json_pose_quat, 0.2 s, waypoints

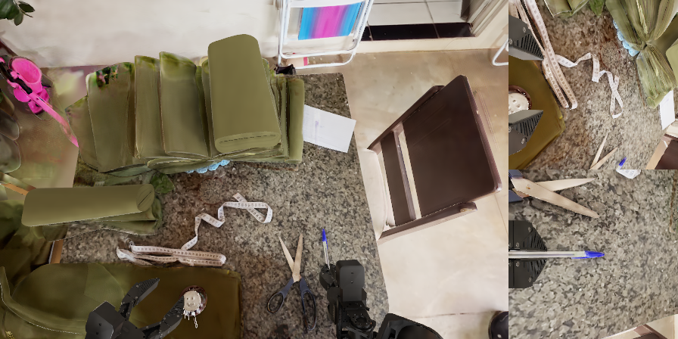R 295 -295 21, 53 -1 -85, -1 -100 1, 8. L 264 97 133, 56 -40 -73, -58 -82 1, 64. Camera 253 -93 868, 37 -2 -93, -6 -100 0
{"right": {"position": [0.295, -0.295, 0.021], "rotation": [0.005, 0.961, -0.002, 0.275], "gripper": 0.008}, "left": {"position": [0.264, 0.097, 0.133], "rotation": [0.113, 0.887, -0.280, 0.349], "gripper": 0.064}}

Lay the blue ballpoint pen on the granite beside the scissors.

{"right": {"position": [0.294, -0.295, 0.021], "rotation": [0.004, 0.961, 0.002, 0.275], "gripper": 0.028}, "left": {"rotation": [0.113, 0.887, -0.280, 0.350]}}
